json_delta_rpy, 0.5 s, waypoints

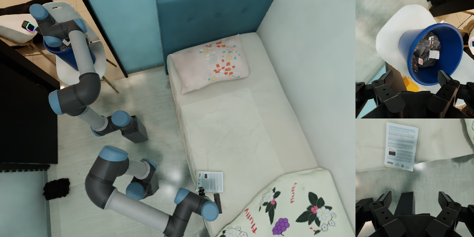R 382 -390 296, 0 0 -100, -17 -99 0, 85. L -224 841 436, -15 35 -93, -65 67 36, 82. Camera 296 -181 1401, 7 26 -96, 96 -27 0

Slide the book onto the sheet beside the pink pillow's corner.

{"right": {"position": {"x": 110.3, "y": 30.0, "z": -203.5}, "rotation": {"roll": -0.1, "pitch": -0.1, "yaw": 7.8}}, "left": {"position": {"x": -0.1, "y": 0.4, "z": -0.8}, "rotation": {"roll": -0.1, "pitch": 0.1, "yaw": 0.0}}}
